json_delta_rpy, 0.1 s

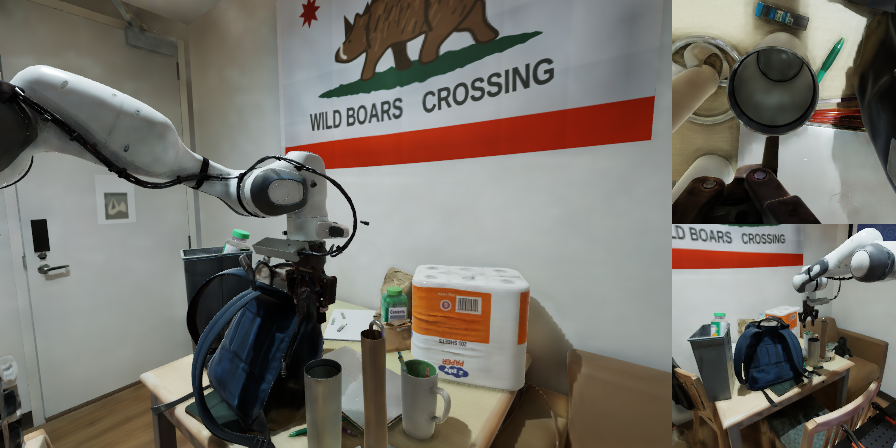R 688 -135 292, 0 -2 -100, 5 100 -2, 63. Camera 220 -627 567, 74 66 -11, 66 -75 -2

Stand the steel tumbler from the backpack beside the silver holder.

{"arm": {"position": {"x": -0.2, "y": 0.4, "z": -0.1}}}
